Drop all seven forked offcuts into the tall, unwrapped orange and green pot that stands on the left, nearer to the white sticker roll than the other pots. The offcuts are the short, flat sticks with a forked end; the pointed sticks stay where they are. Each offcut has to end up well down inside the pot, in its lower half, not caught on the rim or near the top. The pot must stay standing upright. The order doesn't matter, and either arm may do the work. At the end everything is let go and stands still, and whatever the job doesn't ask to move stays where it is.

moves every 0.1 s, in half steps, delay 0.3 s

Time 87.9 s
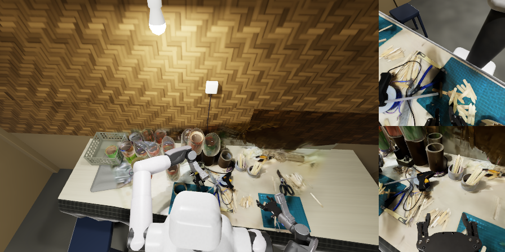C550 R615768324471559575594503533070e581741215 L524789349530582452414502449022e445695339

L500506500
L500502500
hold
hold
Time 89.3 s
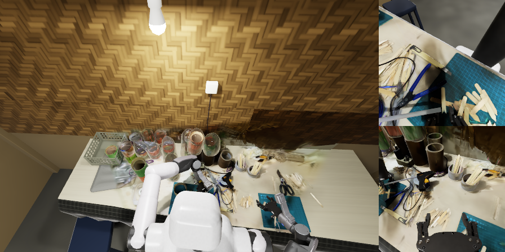C550 R615768324471559575594503533070e581741215 L529807343530582451414501449022e455706338

L500508498500498502493
L500508498500498502493
L500510498500500502489
L498510498500500500493
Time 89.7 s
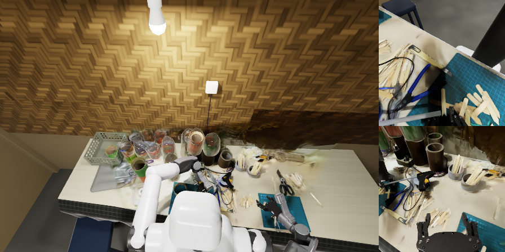C550 R615768324471559575594503533070e581741215 L530808343530582451414501448020e456707337

L498510498500500500488
L496508498500500502492
L496508500500500502494
L494508501500498502494
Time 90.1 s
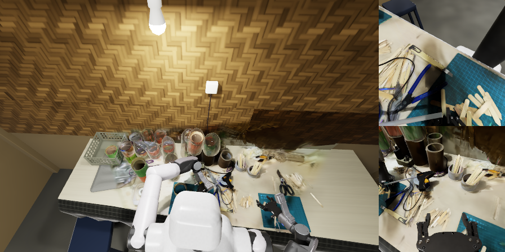C550 R615768324471559575594503533070e581741215 L530809342530581451414501449008e457708337

L494508501500498502494
L496498498
L496488498
L487480511
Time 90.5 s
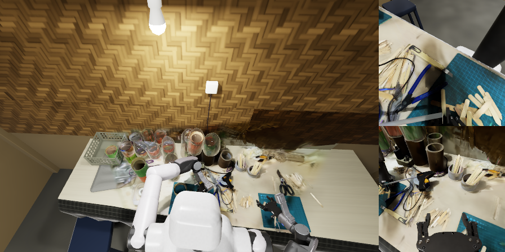C550 R615768324471559575594503533070e581741215 L531809342530581450414501449008e457708337

L482478528
L483478534
L485478532
L490486519
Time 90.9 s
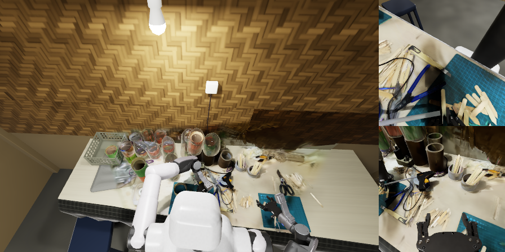C550 R615768324471559575594503533070e581741215 L529807343530582450414500448008e455706338

L497494510
hold
hold
hold
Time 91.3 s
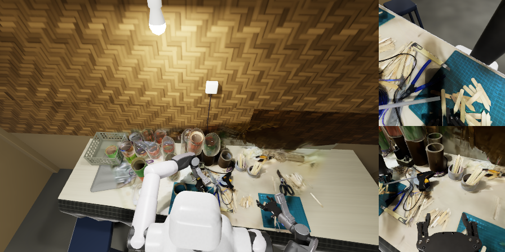C550 R615768324471559575594503533070e581741215 L526804348530582451415500448008e454705338

hold
L496496500502502500494e496496500
L482484502504508500494e484484503
L464466503508516499494e468468505
L448450507512524499494e452454506
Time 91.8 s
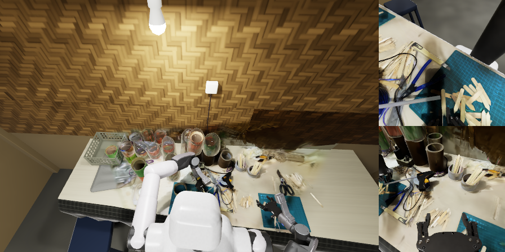C550 R615768324471559575594503533070e581741215 L526803348529582451414500449008e453703338

L440434505516530497494e440442503
L434422504520534496494e430432498
L430412502524536496494e423426491
L430406500526540494494e420426481
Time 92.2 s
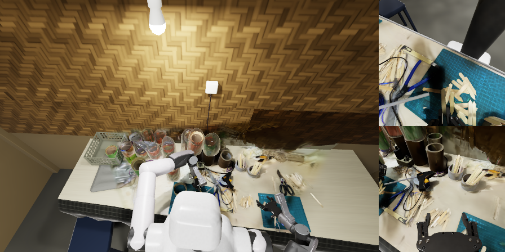C550 R615768324471559575594503533070e581741215 L518796348523585453408503461008e447698339

L432404498528542495494e419428473
L437408496530540497494e425432467
L445414493530538495494e430438462
L451424494528534497494e436448462
